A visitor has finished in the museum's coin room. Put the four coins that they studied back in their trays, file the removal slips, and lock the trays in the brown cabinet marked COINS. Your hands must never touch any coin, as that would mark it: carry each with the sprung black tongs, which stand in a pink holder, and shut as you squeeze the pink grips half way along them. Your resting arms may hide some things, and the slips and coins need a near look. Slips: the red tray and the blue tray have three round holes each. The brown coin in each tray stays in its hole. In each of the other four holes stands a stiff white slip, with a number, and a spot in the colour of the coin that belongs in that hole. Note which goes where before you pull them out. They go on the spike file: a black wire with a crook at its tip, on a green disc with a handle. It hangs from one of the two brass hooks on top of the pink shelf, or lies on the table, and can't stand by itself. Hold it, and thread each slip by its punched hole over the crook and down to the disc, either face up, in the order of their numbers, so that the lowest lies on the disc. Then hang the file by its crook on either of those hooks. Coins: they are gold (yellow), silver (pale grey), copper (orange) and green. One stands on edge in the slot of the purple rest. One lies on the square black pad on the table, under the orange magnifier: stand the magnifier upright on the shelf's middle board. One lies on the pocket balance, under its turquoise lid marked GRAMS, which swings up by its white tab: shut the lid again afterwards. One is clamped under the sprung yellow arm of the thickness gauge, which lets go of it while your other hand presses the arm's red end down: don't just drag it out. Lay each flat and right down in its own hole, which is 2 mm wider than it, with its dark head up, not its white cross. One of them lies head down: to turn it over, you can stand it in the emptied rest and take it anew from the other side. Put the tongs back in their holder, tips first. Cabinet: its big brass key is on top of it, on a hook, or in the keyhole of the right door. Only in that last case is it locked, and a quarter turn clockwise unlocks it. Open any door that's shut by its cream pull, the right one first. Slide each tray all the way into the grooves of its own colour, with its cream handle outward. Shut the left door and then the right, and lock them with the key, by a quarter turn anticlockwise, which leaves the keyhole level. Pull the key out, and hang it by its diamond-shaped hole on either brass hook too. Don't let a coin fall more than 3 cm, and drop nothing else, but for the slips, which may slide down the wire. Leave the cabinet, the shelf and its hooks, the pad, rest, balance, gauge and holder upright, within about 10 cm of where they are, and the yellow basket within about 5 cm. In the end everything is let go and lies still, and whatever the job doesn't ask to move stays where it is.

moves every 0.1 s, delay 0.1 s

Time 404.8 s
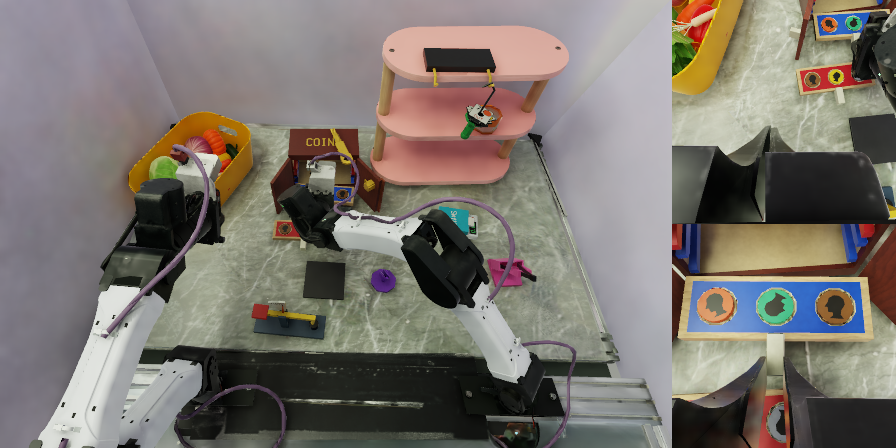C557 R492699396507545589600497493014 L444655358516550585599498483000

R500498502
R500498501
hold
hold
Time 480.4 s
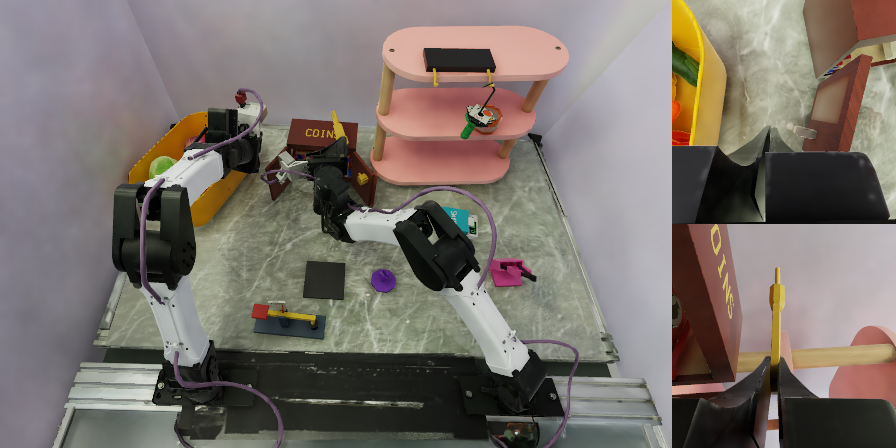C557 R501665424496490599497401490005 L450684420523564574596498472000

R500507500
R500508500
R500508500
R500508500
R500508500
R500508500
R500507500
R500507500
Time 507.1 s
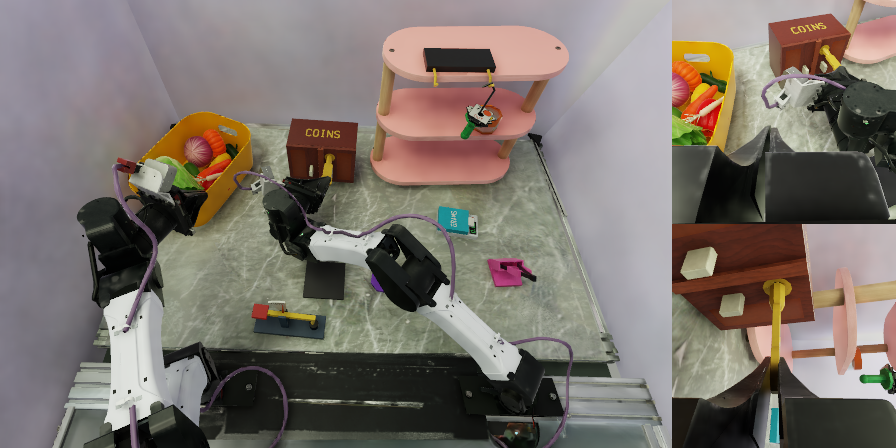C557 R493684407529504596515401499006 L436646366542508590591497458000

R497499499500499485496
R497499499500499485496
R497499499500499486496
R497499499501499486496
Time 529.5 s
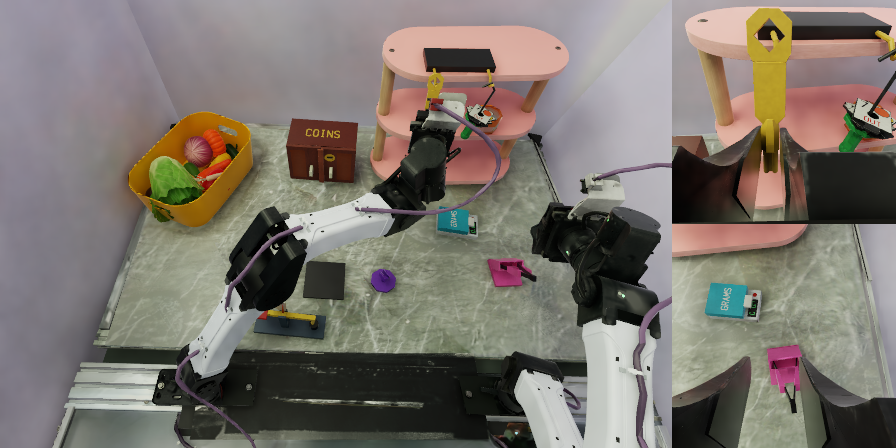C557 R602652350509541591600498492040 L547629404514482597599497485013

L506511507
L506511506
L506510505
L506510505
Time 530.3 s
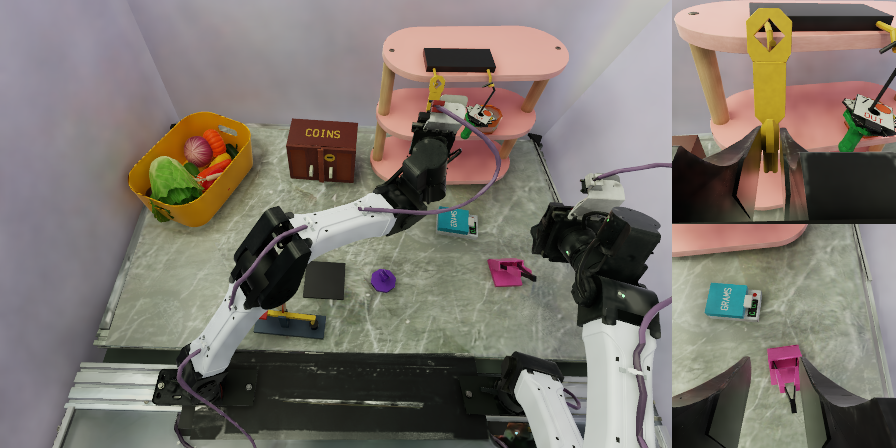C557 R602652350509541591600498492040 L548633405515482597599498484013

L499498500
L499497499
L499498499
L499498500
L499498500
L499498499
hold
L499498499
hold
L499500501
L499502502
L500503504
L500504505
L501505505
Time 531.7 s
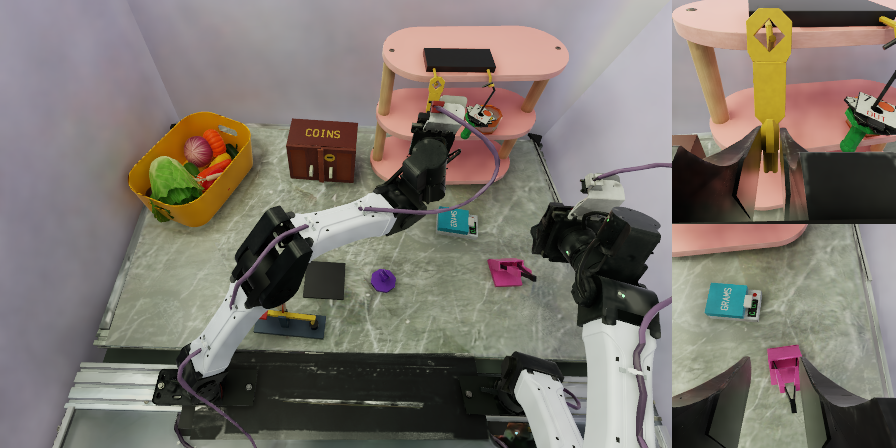C557 R602652350509541591600498492040 L548632406515482597599498484013

L502507506
L503509506
L503511507
L503513507
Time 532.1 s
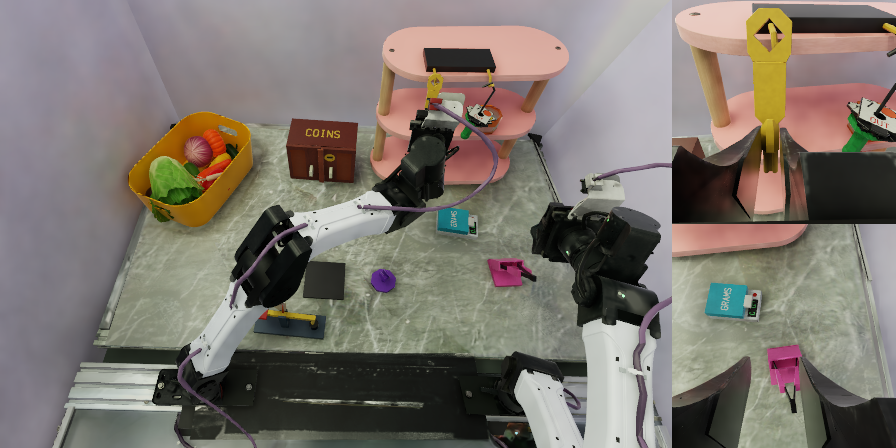C557 R602652350509541591600498492040 L547632407515482597599497485013

L503513507
L503514508
L503515508
L502516509
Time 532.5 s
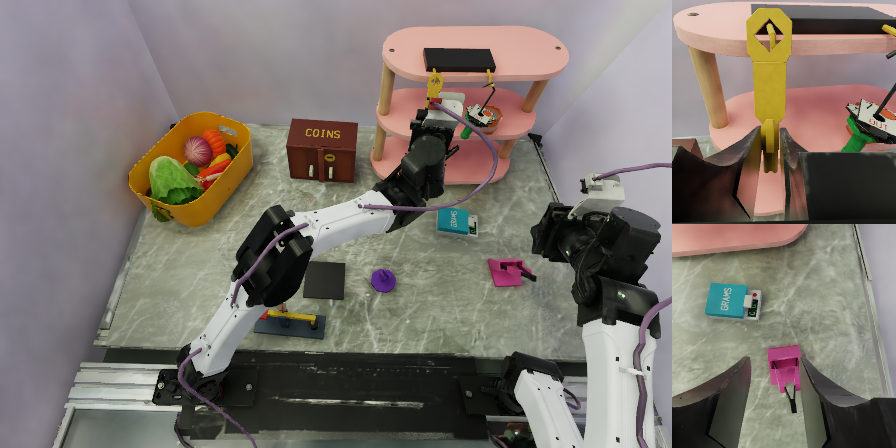C557 R602652350509541591600498492040 L548632407515481597599496484014

L502517509498501503490
L502517508498501503490
L502518508498500503490
L502519507498500503490
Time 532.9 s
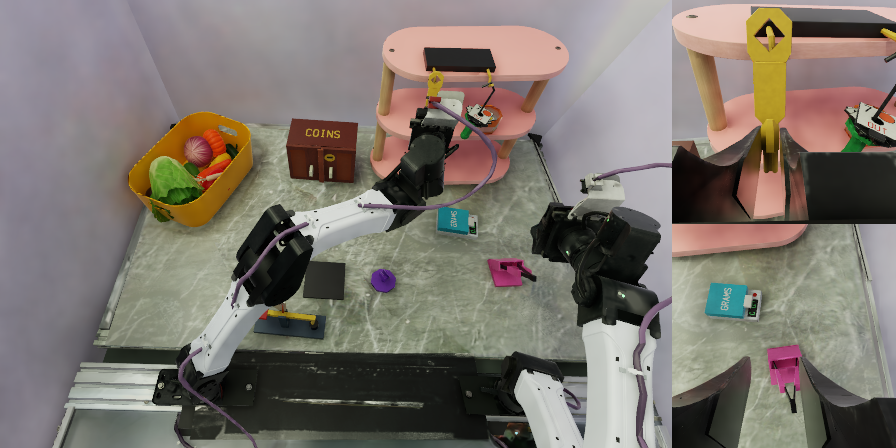C557 R602652350509541591600498492040 L548631408515481597599496483014

L502519506498500503490
L501519506498500503490
L501519506498500503490
L501518505497500504490
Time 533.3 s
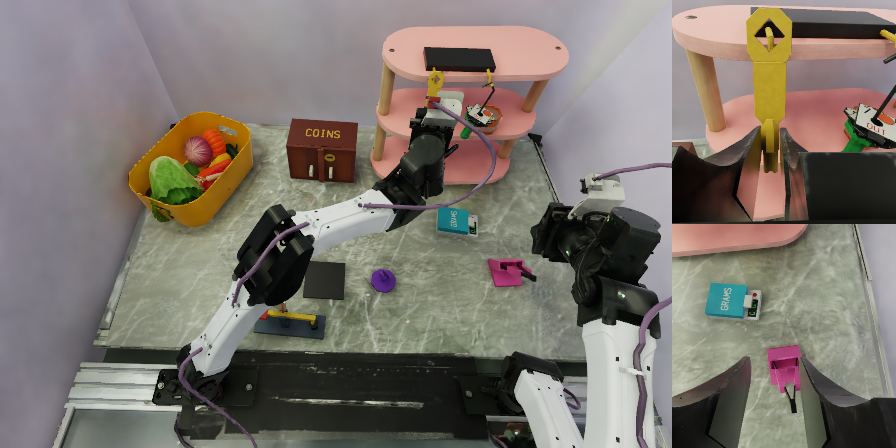C557 R602652350509541591600498492040 L548632409516480597598495483014

L501515504497499504490
L500505499
L501495494
L501496495
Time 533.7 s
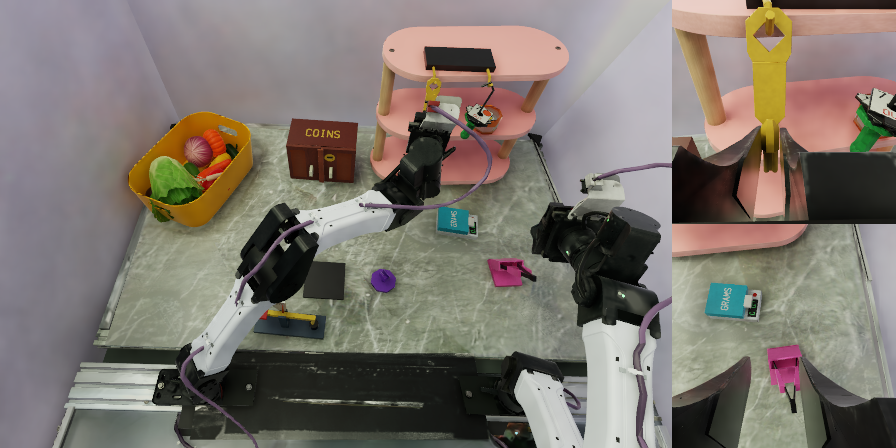C557 R602652350509541591600498492040 L548637411516483597599499484013

L500496496
L498496497
L498496497
L499496497
L499496497
L499496497
L499496497
L499496498500500499540
L499496498500500499540
L500496498501500499538
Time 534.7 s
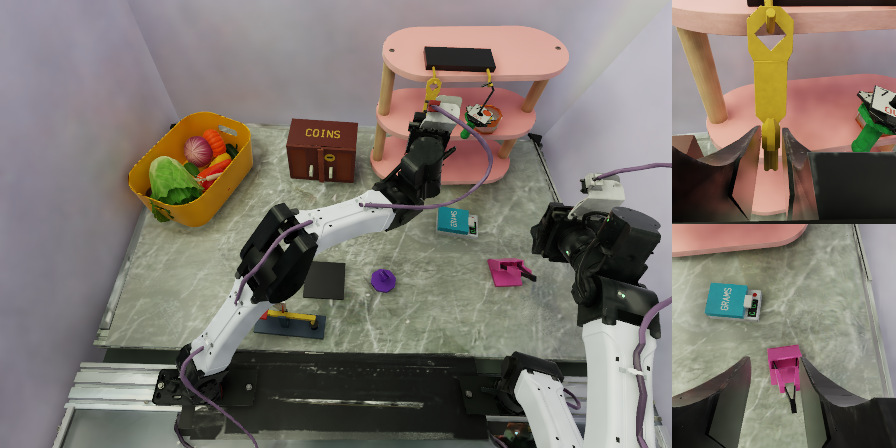C557 R602652350509541591600498492040 L548639411515486598599501485050

L500491499503501497506
L500489500503502496500
L500489500503502496500
L500490500503502496500
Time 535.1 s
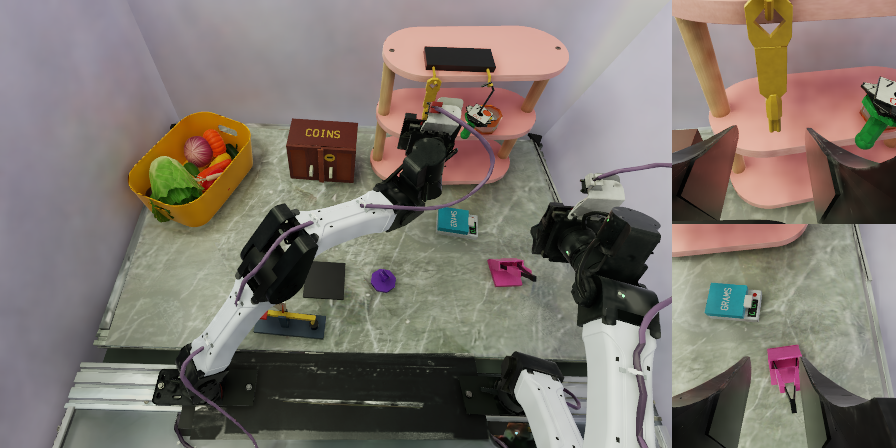C557 R602652350509541591600498492040 L548639410514486598599501486055

L500490500503501497500
L499493491503501497500
L498498482
L492502470500501499500
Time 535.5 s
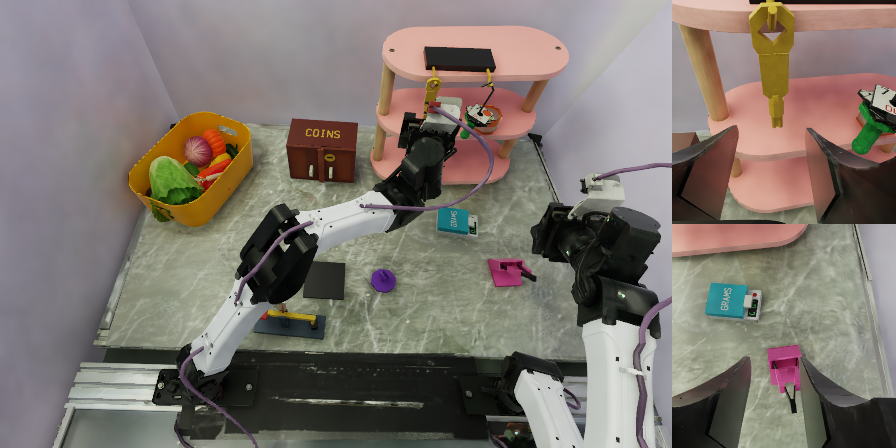C557 R602652350509541591600498492040 L547638409515484598599499485055

L489503461
L485503458499500499500
L474501466498498499500
L464502475496498499500
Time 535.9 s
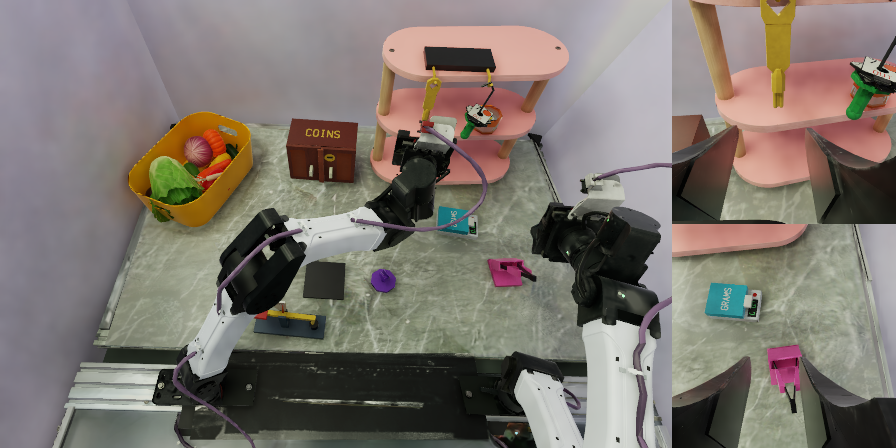C557 R602652350509541591600498492040 L543639396518485597598500481055

L456505482494497500500
L467506490495497500500
L468509492494498501500
L465517493492498503500
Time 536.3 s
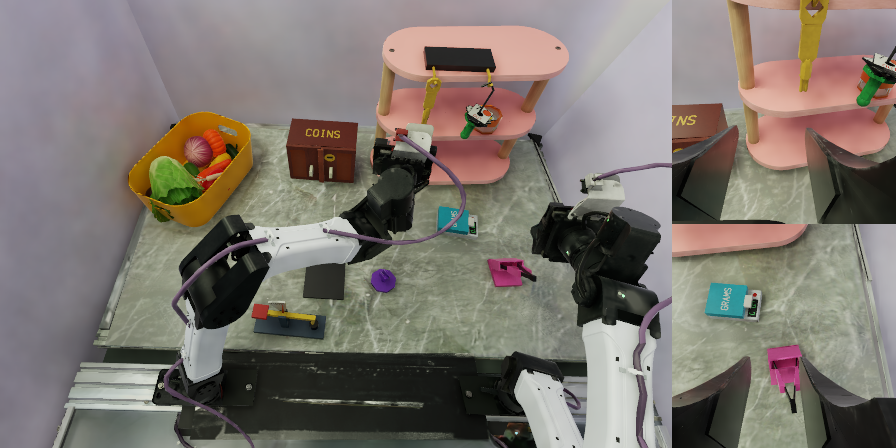C557 R602652350509541591600498492040 L533634390518486597598495481055

L458527490489498505500
L469522493491499505500
L470518492491499504500
L469520491491500505500
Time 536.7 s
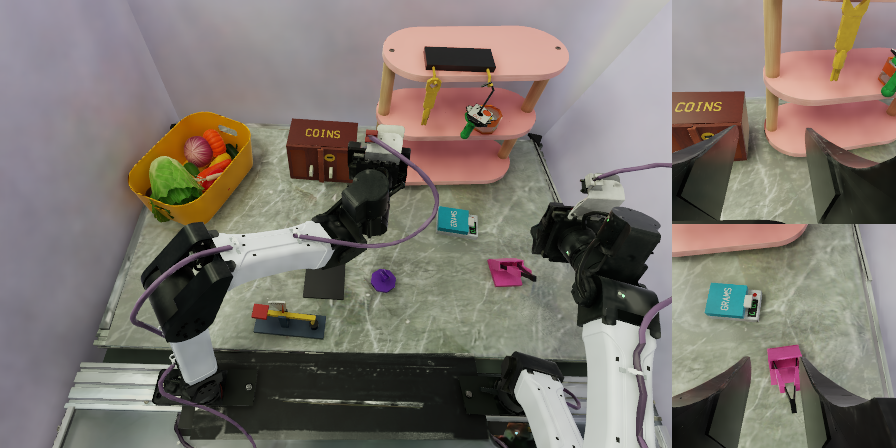C557 R602652350509541591600498492040 L521635387516490598598494483055

L462529488489500507500
L470526492490500507500
L470522492490500506500
L470524491490501506500
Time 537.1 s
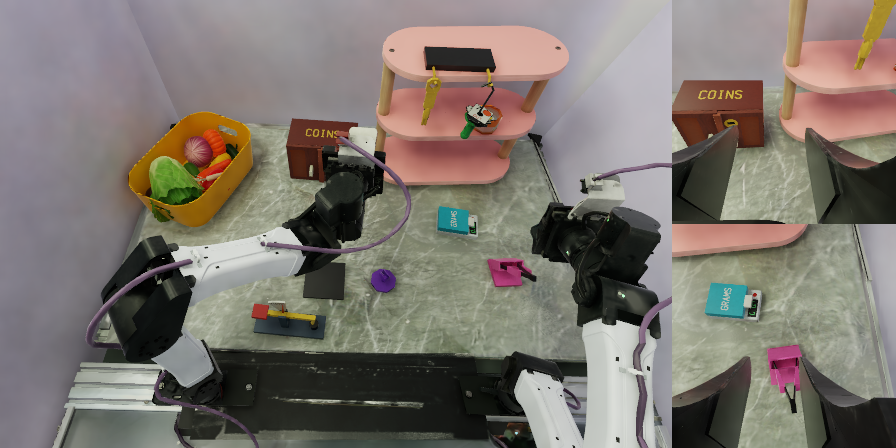C557 R602652350509541591600498492040 L510636383516495599598494483055

L462531487488501507500
L470528491489500507500
L471524491489500506500
L470526490488501506500
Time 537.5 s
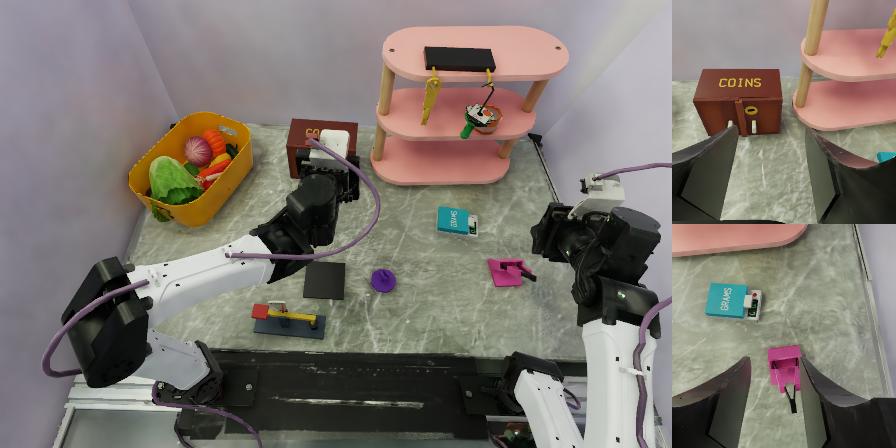C557 R602652350509541591600498492040 L499636379517500599598493483055

L462533488486501508500
L470531491488500507500
L471528490489500507500
L471531489488501507500
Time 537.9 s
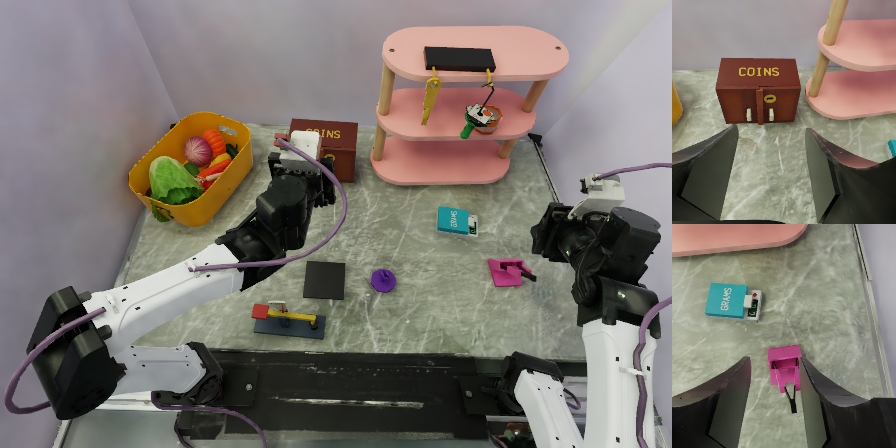C557 R602652350509541591600498492040 L488637376517504598598493483055

L463535487485501509500
L470529491487500507500
L471527489487501506500
L471532488486501507500
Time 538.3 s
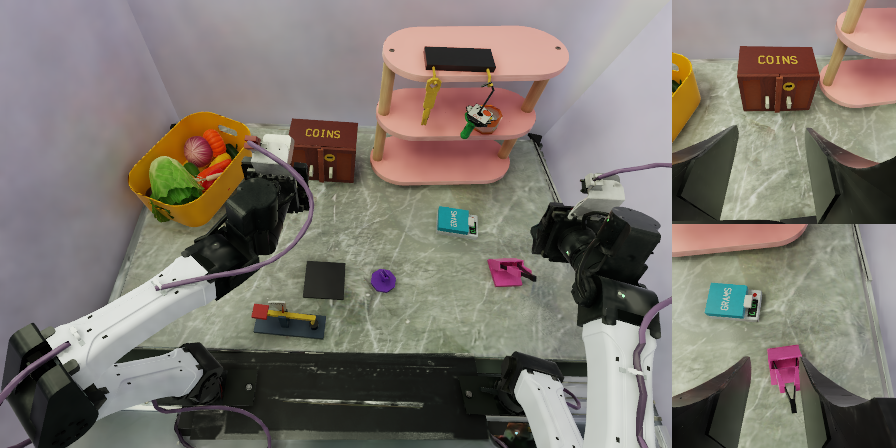C557 R602652350509541591600498492040 L477637372517509598598493484055

L463537486484501508500
L471532490486500507500
L472530489486502506500
L472532488485503507500
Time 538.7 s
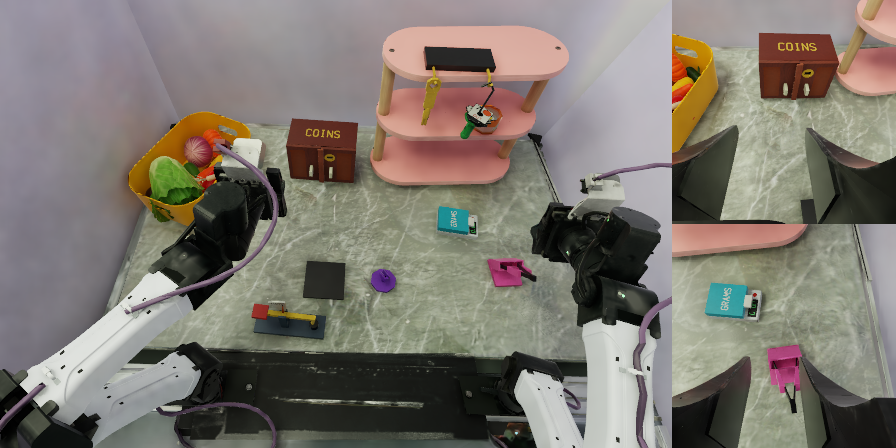C557 R602652350509541591600498492040 L466639368516514598599494484055

L467534486484503507500
L472531488486502507500
L480530489486503507500
L485531492486504507500
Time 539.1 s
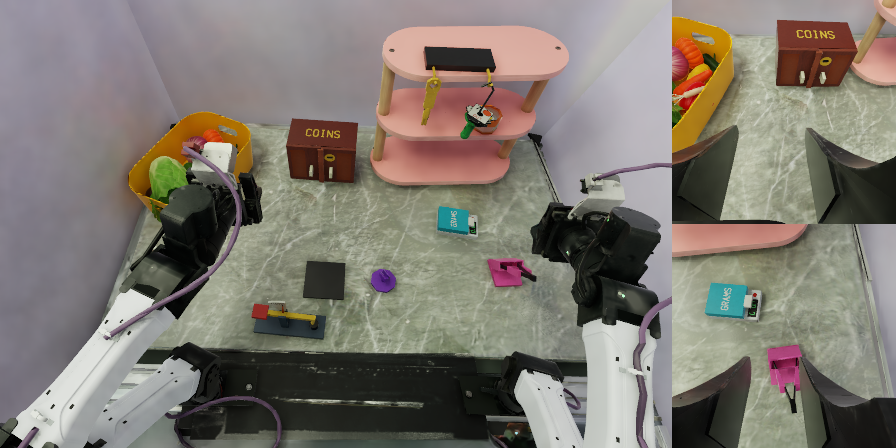C557 R602652350509541591600498492040 L455640364515518597599494486055

L484532494486503507500
L483528495487502506500
L487525495488503505500
L491524497489503505500
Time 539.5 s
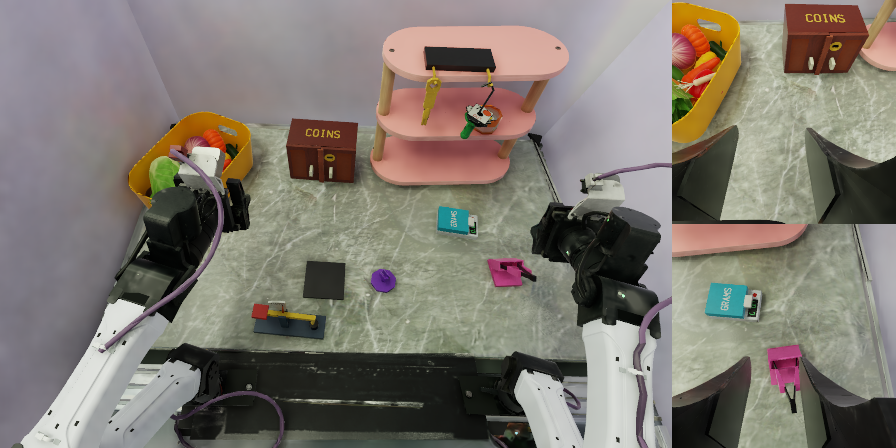C557 R602652350509541591600498492040 L450643362516524596599495485055

L492522498490503504500
L493519498491502504500
L491518498491502504500
L491518498491501504500
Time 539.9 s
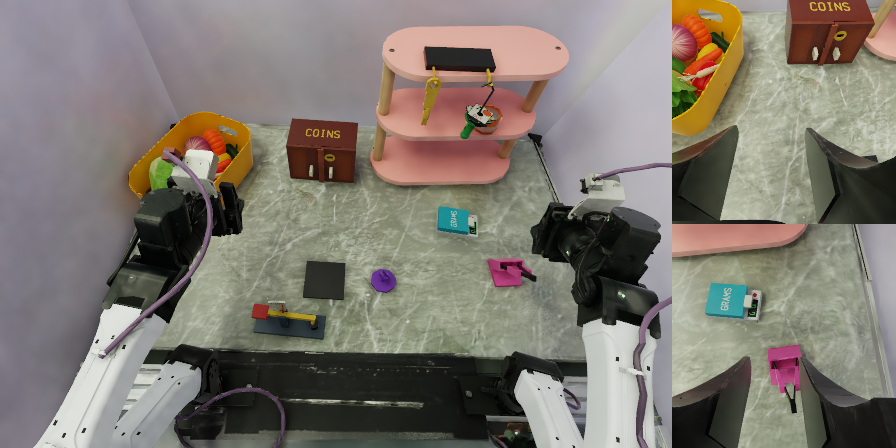C557 R602652350509541591600498492040 L448645361517527595599495484055

L493517500492501504500
L497516501492501503500
L498514502493501503500
L498514503493501503500
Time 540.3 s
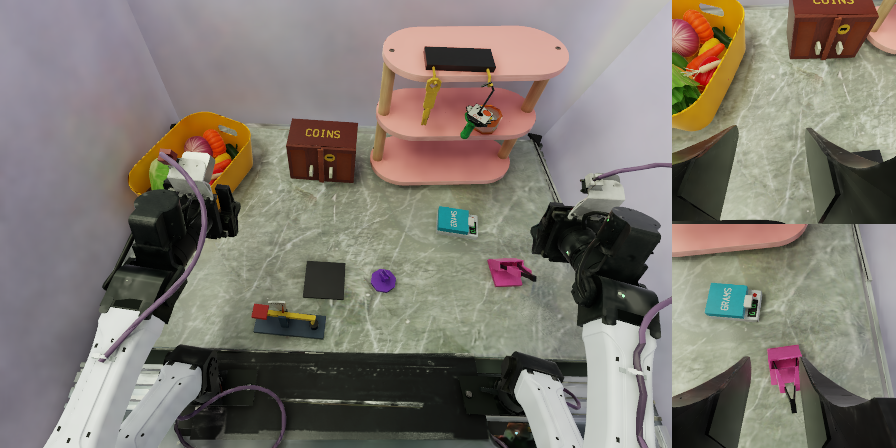C557 R602652350509541591600498492040 L447646360517528594599496483055

L497513503494500503500
L497513503494500503500
L497511503495500503500
L498508502496500502500
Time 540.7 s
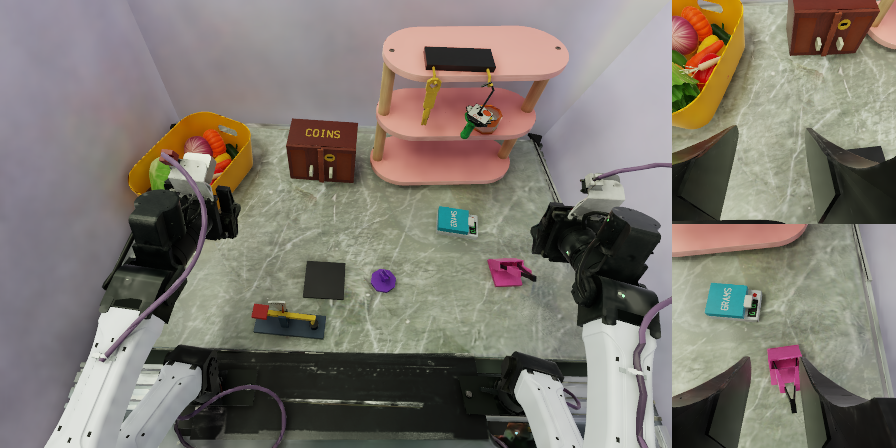C557 R602652350509541591600498492040 L446647360517531594598497483055

L499504502
hold
L500495500
L500493500
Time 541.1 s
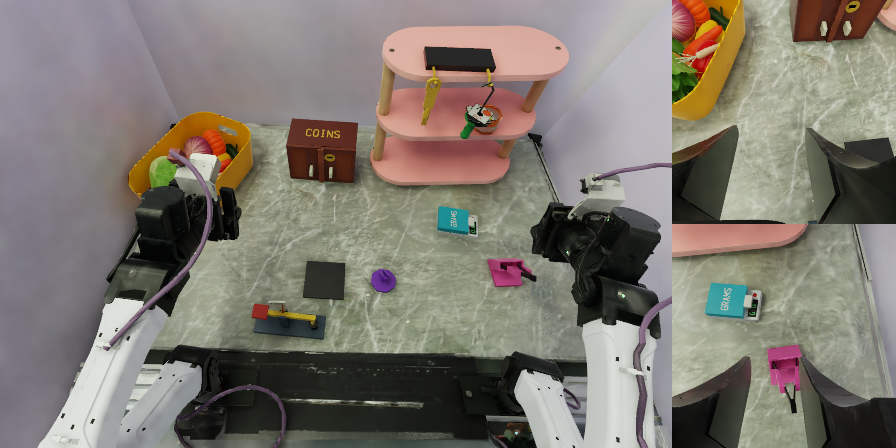C557 R602652350509541591600498492040 L446651361517536592598498483055

L500493500
L500493500
L500494500
L500495501
L500497501
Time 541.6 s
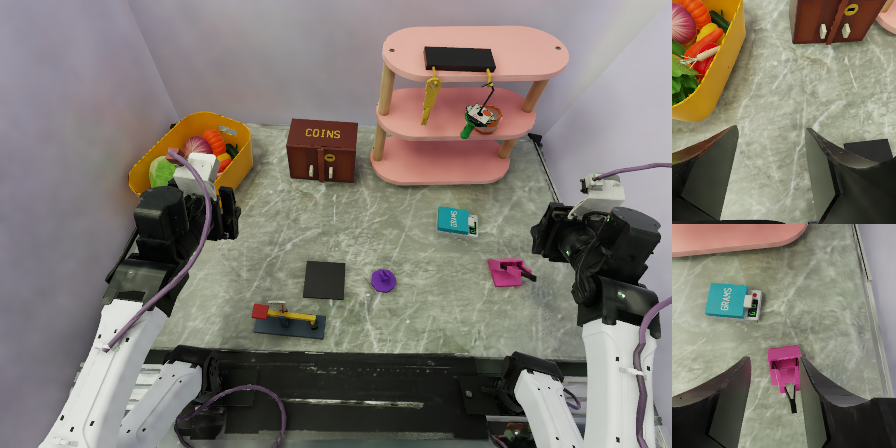C557 R602652350509541591600498492040 L446649361517534592598498483055

hold
hold
hold
hold
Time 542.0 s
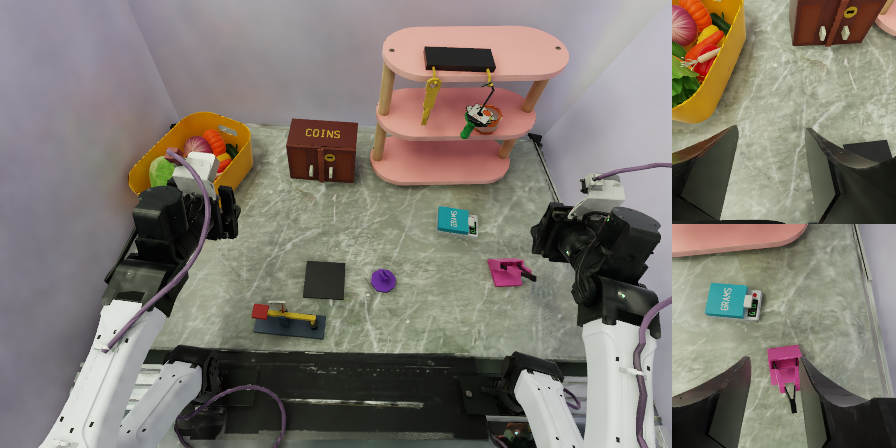C557 R602652350509541591600498492040 L446649361517534592598498483055

hold
hold
hold
hold
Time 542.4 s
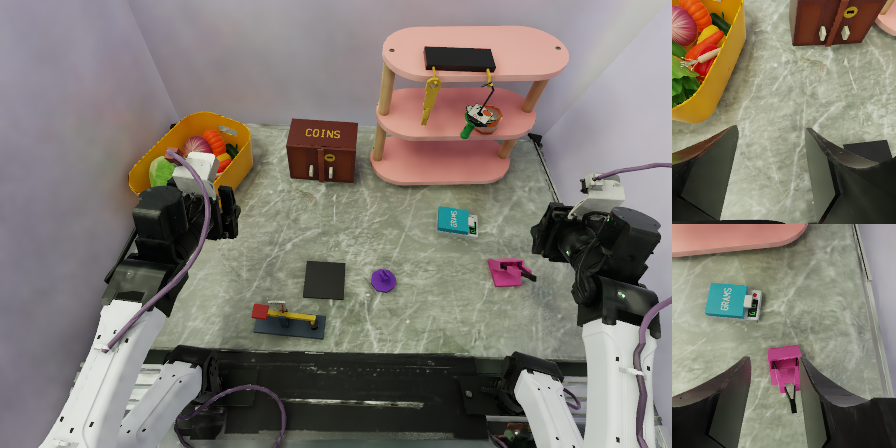C557 R602652350509541591600498492040 L446649361517534592598498483055

hold
hold
hold
hold
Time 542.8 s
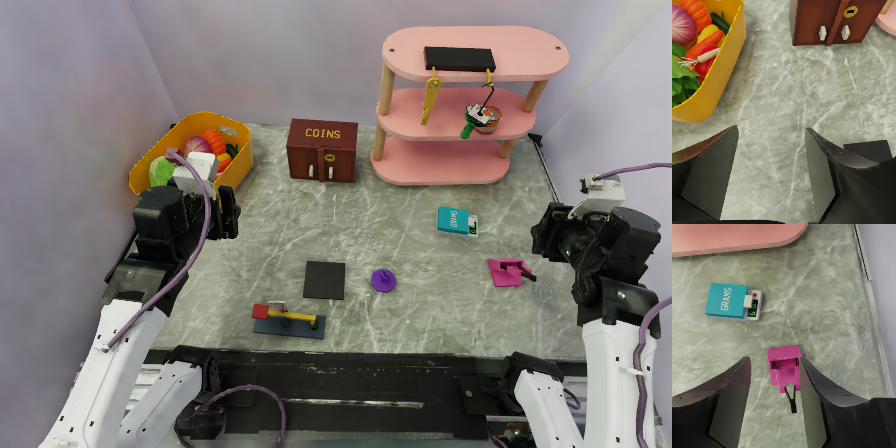C557 R602652350509541591600498492040 L446649361517534592598498483055

hold
hold
hold
hold
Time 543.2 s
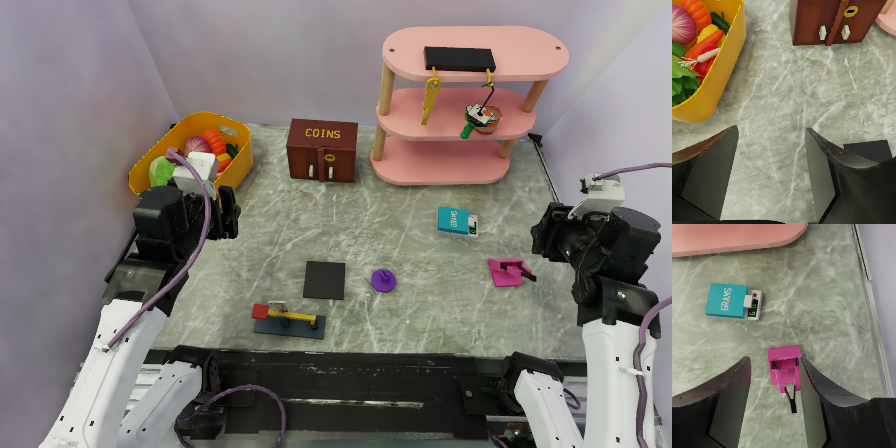C557 R602652350509541591600498492040 L446649361517534592598498483055

done
